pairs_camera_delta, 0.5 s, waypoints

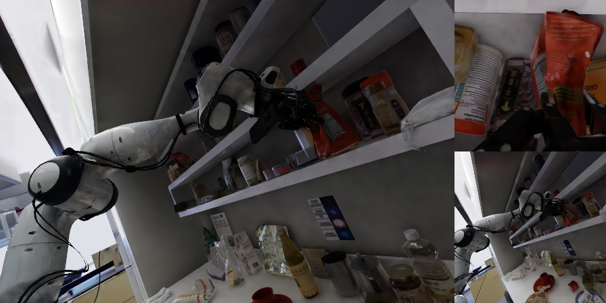R 251 -77 624, 92 34 19, -33 41 85, 28. Camera 543, -41 -90 13

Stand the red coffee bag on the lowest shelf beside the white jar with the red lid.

position x=-1 y=+1 z=+0 rotation rx=+0.5 ry=-0.1 rz=+0.4 grip=+40
